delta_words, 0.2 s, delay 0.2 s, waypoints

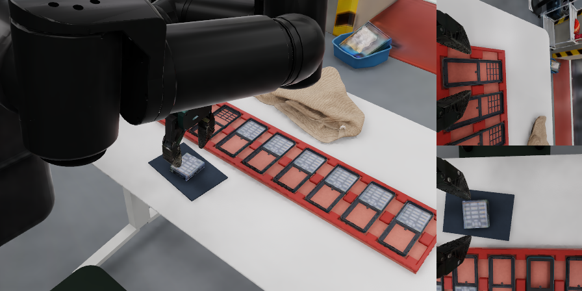R -58 726 768, 0 100 6, 66 -4 75, 67. L -267 723 1103, 46 72 53, 73 3 -68, 66. Camera 763, 0 67 74, 100 0 0

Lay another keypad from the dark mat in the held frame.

R left 4 down 1 tipnear 3 ccw 3 open 1 L down 3 away 1 tipnear 1 ccw 2 tipright 2 open 1
